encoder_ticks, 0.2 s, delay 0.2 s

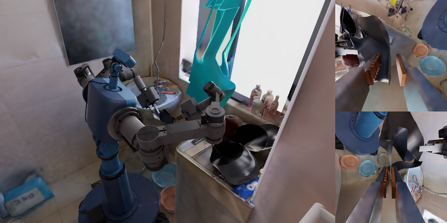R joints 24 62 -71 -40 -83 31, 352 -126 925, -34 65 -68, -5 71 70, 5. L joints -31 57 -120 -98 46 65, 280 11 921, 10 -70 -70, -38 62 -68, 23. Camera -282 -866 1640, 49 66 -56, 80 -60 0
2327,2754,1241,1595,1108,2402,5,1699,2691,681,931,2568,2790,23

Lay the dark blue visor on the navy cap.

2326,2754,1241,1595,1108,2402,0,1676,2674,673,898,2571,2804,30
